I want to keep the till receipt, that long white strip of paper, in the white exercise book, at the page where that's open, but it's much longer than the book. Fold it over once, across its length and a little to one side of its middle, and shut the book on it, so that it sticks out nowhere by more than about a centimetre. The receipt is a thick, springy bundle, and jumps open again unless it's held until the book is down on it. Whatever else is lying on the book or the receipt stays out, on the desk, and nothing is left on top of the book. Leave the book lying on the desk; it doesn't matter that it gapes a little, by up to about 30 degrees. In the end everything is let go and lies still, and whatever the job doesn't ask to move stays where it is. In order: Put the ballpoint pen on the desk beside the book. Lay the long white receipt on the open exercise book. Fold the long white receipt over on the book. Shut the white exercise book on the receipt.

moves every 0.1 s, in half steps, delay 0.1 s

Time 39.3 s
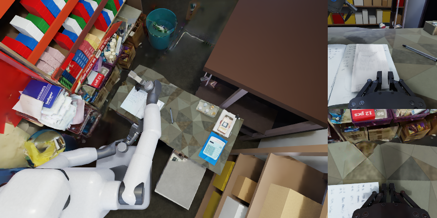C576 R450806373452577541556492582006e484716276 L479802312562515577578498438012e372750242

R496504495 L475548494493498511500
R499504496 L475548494493498511500
R499504496 L475548494493498511500
R499504496 L475548494493498511500
R499504496 L475548494493498511500
R499504496 L475548494493498511500
L475548494493498511500
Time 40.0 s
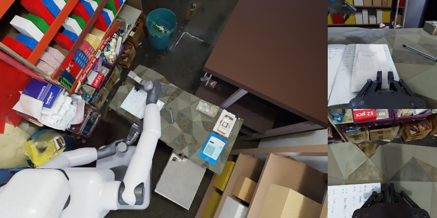C576 R450806372451577540556493583005e485715276 L479802312562515577578498438012e372750242

L475548494493498511500
L475548494493498511500
R498502494 L475548494493498511500
R497502491 L475548494493498511500
R495500491 L475548494493498511500
R495500493 L475548494493498511500
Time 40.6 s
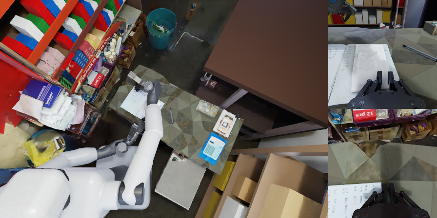C576 R450806372451577541556492582005e487715276 L479802312562515577578498438012e372750242

R496502495 L475548494493498511500
R495502498 L475548494493498511500
R495500498 L475548494493498511500
R495500498 L475548494493498511500
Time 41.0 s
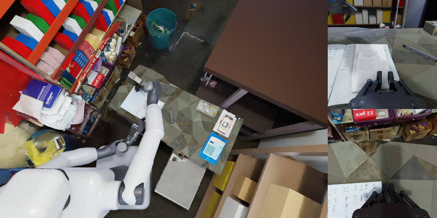C576 R450806371451578540556492582005e488715276 L479802312562515577578498438012e372750242

R495502498 L475548494493498511500
R495502498 L475548494493498511500
R495500498 L475548494493498511500
R495500498 L475548494493498511500
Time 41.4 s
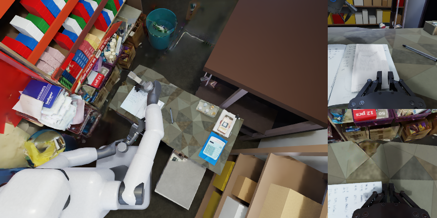C576 R450806371452578540556492582004e488715276 L479802312562515577578498438012e372750242

R495500498 L475548494493498511500
R496500495 L475548494493498511500
R496498495 L475548494493498511500
R496494495 L475548494493498511500
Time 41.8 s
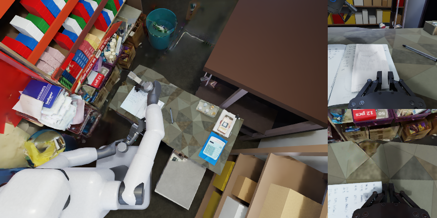C576 R450806371452578541556492582004e489714276 L479802312562515577578498438012e372750242

R497492497 L475548494493498511500
R496486499 L475548494493498511500
R496480501 L475548494493498511500
R496472501499498503500 L475548494493498511500
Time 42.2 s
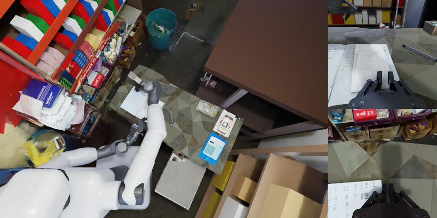C576 R450804371452578540556493582004e491713276 L479802312562515577578498438012e372750242

R496468501497496503500 L475548494493498511500
R498462501497496503500 L475548494493498511500
R502458499497496503500 L475548494493498511500
R507452495498496505500 L475548496493498511500
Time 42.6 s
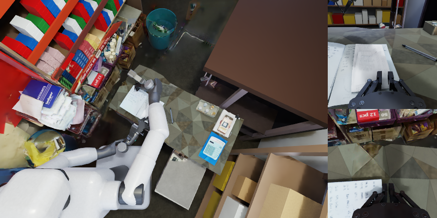C576 R451797370449578536554496584004e496708276 L479802312562515577578498438012e372750242

R513448494498496505500 L475548496493498511500
R519442489497494503500 L475548494493498511500
R527438486495494504500 L475548494493498511500
R534440482 L475548496493498511500
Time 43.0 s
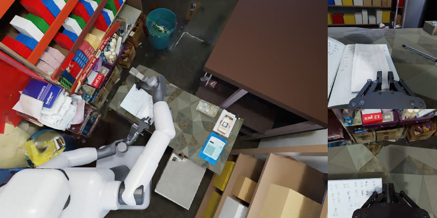C576 R457787367447578532552500586004e504702273 L479802312562515577578498438012e372750242

R539444478 L475548496494498513500
R546450473 L475548494494498513500
R549456470 L475548494493498511500
R531470481e539490472 L475548494493498511500
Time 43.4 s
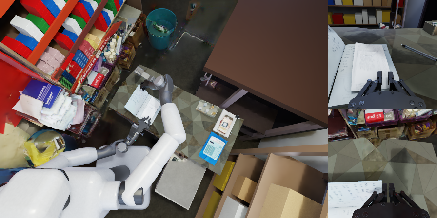C576 R467779361447579532552500586004e514697268 L479802312562515577578498438012e372750242

R533478480e534496471 L475548496493498511500
R543478472 L475548496493498511500
R536482477 L475548494493498511500
R534492477 L475548494493498511500
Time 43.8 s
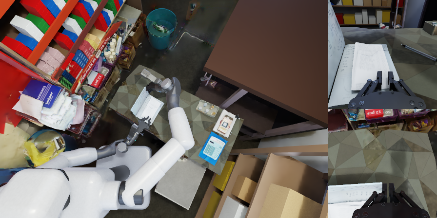C576 R475777357447579532552501585004e521695262 L479802312562515577578498438012e372750242

R545498472 L475548496493498511500
R538500476 L475548496493498511500
R536510477 L475548494493498511500
R541520473 L475548494494498513500
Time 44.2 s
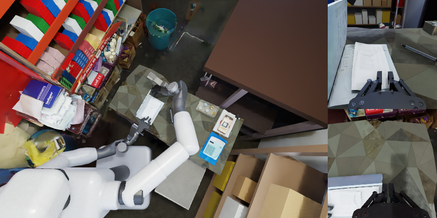C576 R483777352446578532551500586004e525695258 L479802312562515577578498438012e372750242

R536520477 L475548496494498513500
R527522480 L475548496493498511500
R524522483 L475548494493498511500
R527526480 L475548494493498511500
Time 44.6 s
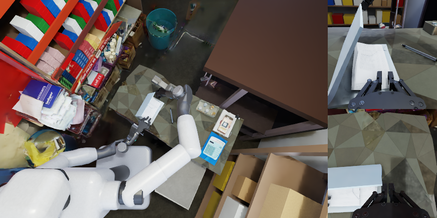C576 R491782348446578533552500586004e527696255 L479802312562515577578498438012e372750242

R513516489 L475548496493498511500
R509514490 L475548496493498511500
R507514491 L475548494493498511500
R509516490 L475548494493498511500
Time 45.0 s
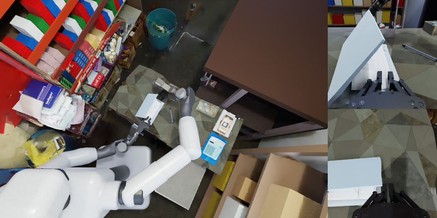C576 R493784347446578533552500586004e527697254 L479802312562515577578498438012e372750242

R507514491 L475548496493498511500
R504510492 L475548496493498511500
R504510494 L475548494494498513500
R504512494 L475548494494498513500
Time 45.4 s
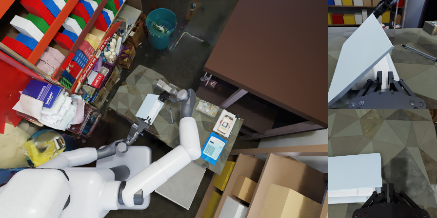C576 R495787346447578533552500586004e527698254 L479802312562515577578498438012e372750242

R504512494 L475548496493498511500
R499506496 L475548496493498511500
R497502499 L475548494493498511500
R496500499 L475548494493498511500
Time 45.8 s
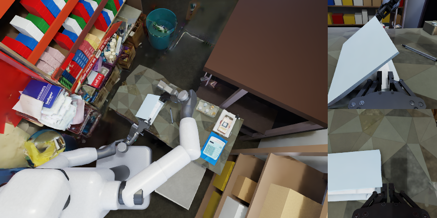C576 R496788345447578532552500586004e527699254 L479802312562515577578498438012e372750242

R496500499 L475548496493498511500
R500500500 L475548496493498511500
L475548494493498511500
L475548494494498513500
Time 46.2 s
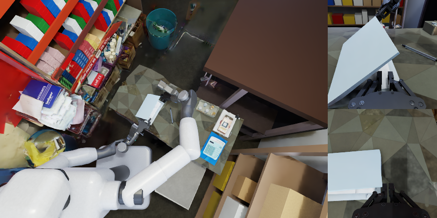C576 R496789345446578532551500586004e527699254 L479802312562515577578498438012e372750242

L475548496494498513500
L475548496493498511500
L475548494493498511500
L475548494493498511500
L475548496493498511500
L475548496493498511500
L475548494493498511500
L475548494493498511500
L475548496493498511500
R505500509 L480536496493498511500
R511500519 L487524498494498513500
R518498528503502497500 L493508498493496511500
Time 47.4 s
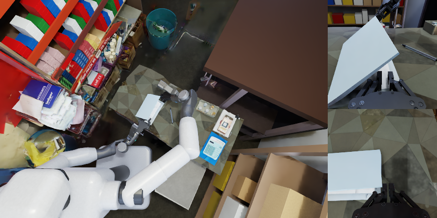C576 R496789347446578531551501586005e525700256 L479802312561518577579500438012e371750242

R524494532505504496500 L498494501494496508500
R524488532507502495500 L496484501488496491500
R522484533509502495500 L495474504483494474500
R521478531511502494500 L494474502481494469500
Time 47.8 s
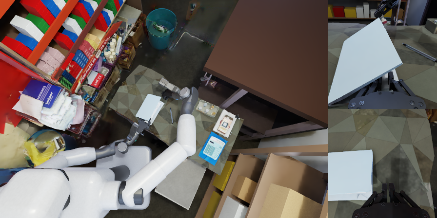C576 R499788351448578533551498586005e523700259 L479799312560520577580490441012e369750242

R519472531513502494500 L497480497481496469500
R516470526511502494500 L493490486483498476500
R514472523509502495500 L489498474488498483500
R513474519507502495500 L481504464494502489500
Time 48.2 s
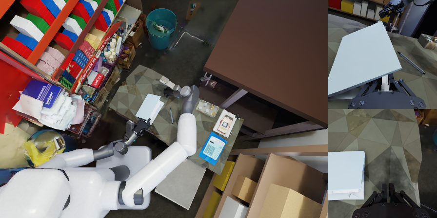C576 R501784355450578538551490586005e524699259 L478796308562518576577469444012e365752239

R512474517507502495500 L475508460
R512476515506502498500 L464508457497504503500
R511480513 L461504454495506504500
R512484511 L457492466496506508500e436504486
